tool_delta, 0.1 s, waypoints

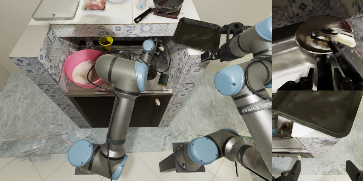R 367 506 490, -3 88 48, 100 0 5, 88. L 151 865 910, 22 76 61, 94 1 -35, 43. Camera 1085, 1 85 53, 100 -2 0

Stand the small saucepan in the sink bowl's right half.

L502500503500501500499
